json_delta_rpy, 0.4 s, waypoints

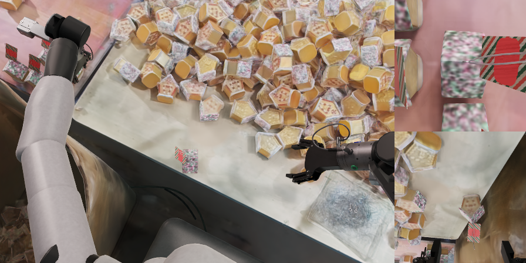R 411 -51 210, -12 57 -81, -98 -20 0, 65. L 429 626 44, -1 19 -98, 100 4 0, 44. Camera 106 55 1101, 28 14 -95, 45 -89 0

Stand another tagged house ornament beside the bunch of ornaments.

{"right": {"position": {"x": 0.2, "y": -0.1, "z": 0.2}, "rotation": {"roll": -0.1, "pitch": 0.0, "yaw": 0.1}, "grip": 0.93}, "left": {"position": {"x": 0.2, "y": 0.1, "z": -0.7}, "rotation": {"roll": -0.1, "pitch": 0.0, "yaw": 0.0}, "grip": 0.82}}
